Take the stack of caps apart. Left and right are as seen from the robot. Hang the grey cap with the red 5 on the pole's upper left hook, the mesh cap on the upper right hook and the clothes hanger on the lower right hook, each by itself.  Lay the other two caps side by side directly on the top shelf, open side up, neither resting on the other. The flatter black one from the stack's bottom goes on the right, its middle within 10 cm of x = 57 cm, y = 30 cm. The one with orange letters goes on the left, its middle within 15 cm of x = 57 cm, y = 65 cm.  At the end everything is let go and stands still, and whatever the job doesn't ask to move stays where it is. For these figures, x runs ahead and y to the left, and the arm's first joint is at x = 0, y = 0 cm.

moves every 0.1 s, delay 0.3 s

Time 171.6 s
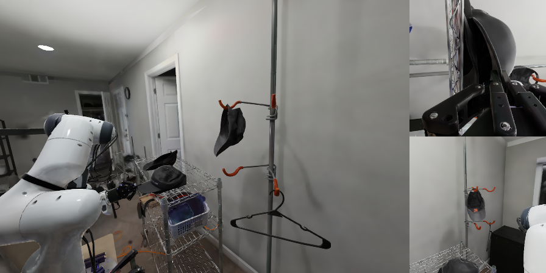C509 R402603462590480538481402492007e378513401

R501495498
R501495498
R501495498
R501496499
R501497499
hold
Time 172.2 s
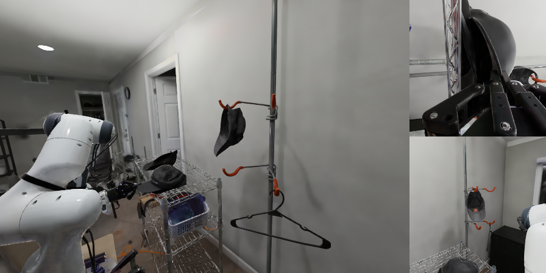C509 R402603462590479538481402492007e378512400

hold
hold
R500479500
R500458500
R502439498
R503428496
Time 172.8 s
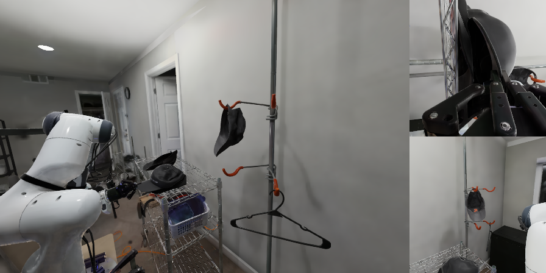C509 R402601462590479538480402492007e379509398

R508425490
R512428487499500503494
R511452487499500503494
R508473490499499503494
R504493493499499503494
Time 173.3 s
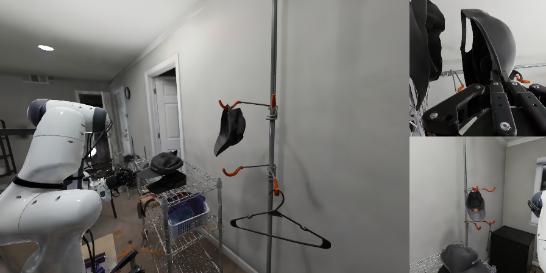C509 R403577462590476537478403491007e381498387

R501504496499499503494
R500508498499500503494
R499507500499500503494
R499505500
R499503500
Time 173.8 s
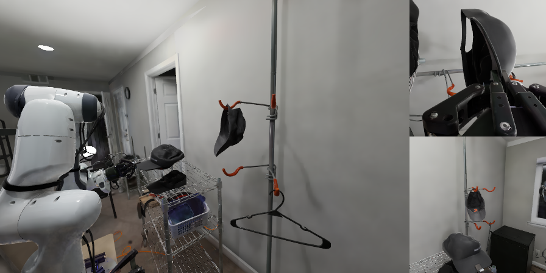C509 R405569459589476538478403491007e383490376

hold
hold
hold
hold
hold
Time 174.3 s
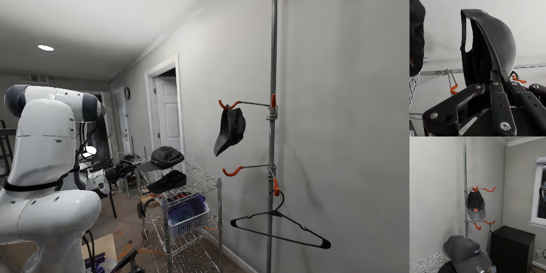C509 R405571459590479539480402493007e384490376

R509497489505502497494
R518496477508503494494
R526494466511504490494
R523495469509503490494
R523493466510502488494
R523491464511501487494
R525488460513501485494
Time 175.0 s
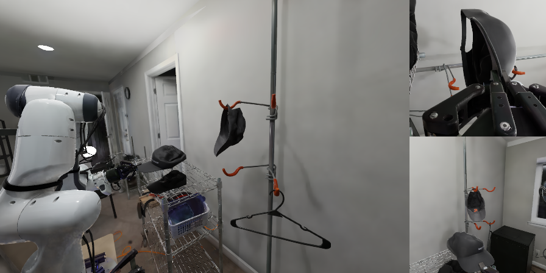C509 R411570453590473533476404486007e384490376

R519491469510500488494
R519490469510499487494
R520487468510499486494
R524484463512499485494
R519487470510499487494
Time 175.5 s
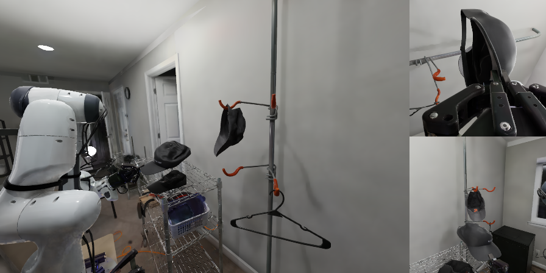C509 R419567441587459527465410475007e385491378

R520487469509498486494
R520485468510498485494
R523482464511498484494
R518486471509498486494
R519485471508497486494
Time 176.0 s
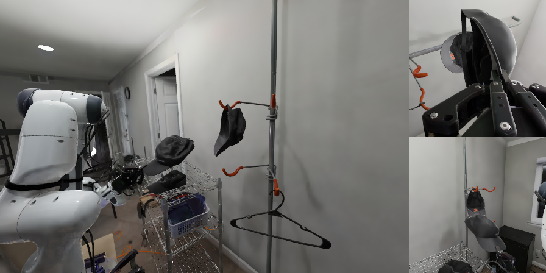C509 R428562429581445520454419465007e386492380

R520483470508497486494
R522481467509497484494
R518484473507497486494
R518484473507497486494
R519483472506496485494
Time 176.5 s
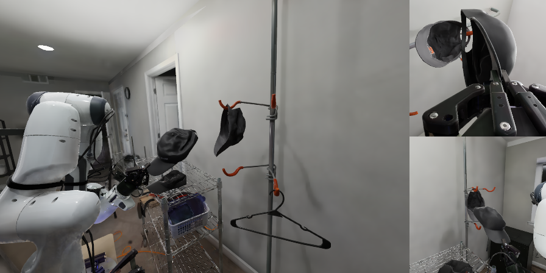C509 R438557417573433513444430456007e389493383

R521481468507496484494
R517484474505497486494
R518484474505496486494
R518483473504496485494
R521481471504495484494
